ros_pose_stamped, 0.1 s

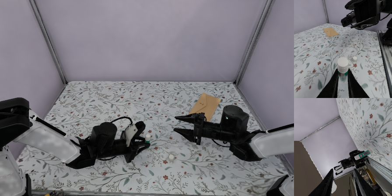R 235 -107 171, 33 94 -11, -47 7 -88, 45. L 205 14 93, 39 -85 -35, -90 -43 3, 18. Camera -175 -7 646, 76 2 -65, 2 -100 -2
right_pose: {position: {x: 0.2355, y: -0.1073, z: 0.1715}, orientation: {x: -0.681, y: 0.299, z: 0.048, w: 0.667}}
right_gripper: {position: 0.0447}
left_pose: {position: {x: 0.2050, y: 0.0139, z: 0.0925}, orientation: {x: 0.699, y: -0.433, z: 0.475, w: 0.314}}
left_gripper: {position: 0.0180}

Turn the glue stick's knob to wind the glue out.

right_pose: {position: {x: 0.2486, y: -0.1143, z: 0.1656}, orientation: {x: -0.676, y: 0.318, z: 0.026, w: 0.664}}
right_gripper: {position: 0.0453}
left_pose: {position: {x: 0.1983, y: 0.0054, z: 0.0888}, orientation: {x: 0.669, y: -0.447, z: 0.491, w: 0.335}}
left_gripper: {position: 0.0000}
